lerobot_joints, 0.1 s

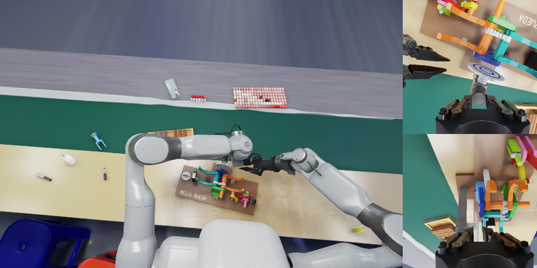R joints 72 25 -121 107 -112 10 42, 427 -139 211, 12 69 -72, -99 17 0, 19. L joints -56 -88 91 -89 -15 1 65, 476 -66 203, 20 5 -98, -23 97 0, 26. Camera 69 37 1256, 44 2 -90, 8 -100 1
{"right_j1.pos": 72.0, "right_j2.pos": 25.1, "right_j3.pos": -121.4, "right_j4.pos": 107.1, "right_j5.pos": -111.7, "right_j6.pos": 10.1, "right_j7.pos": 42.4, "right_grip.pos": 21, "left_j1.pos": -56.0, "left_j2.pos": -88.3, "left_j3.pos": 91.0, "left_j4.pos": -88.5, "left_j5.pos": -15.3, "left_j6.pos": 0.7, "left_j7.pos": 64.5, "left_grip.pos": 29}

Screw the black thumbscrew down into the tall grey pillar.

{"right_j1.pos": 72.0, "right_j2.pos": 25.1, "right_j3.pos": -121.4, "right_j4.pos": 107.1, "right_j5.pos": -111.7, "right_j6.pos": 10.1, "right_j7.pos": 42.4, "right_grip.pos": 22, "left_j1.pos": -56.3, "left_j2.pos": -86.8, "left_j3.pos": 91.1, "left_j4.pos": -90.2, "left_j5.pos": -11.4, "left_j6.pos": -6.1, "left_j7.pos": 62.4, "left_grip.pos": 0}
